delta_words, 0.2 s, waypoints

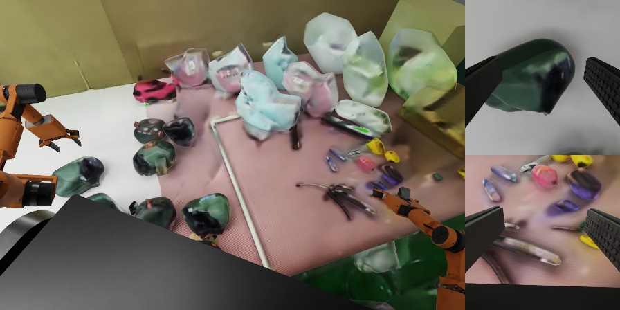R 581 746 395, 24 66 71, 95 0 -33, 73. L -685 727 592, -9 98 19, 92 1 39, 73. Base. Head 20 53. Camera 910, 0 80 61, 100 0 0

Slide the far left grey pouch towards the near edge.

R right 0 L left 4 up 5 away 6 tipaway 0 B500500500 E499500
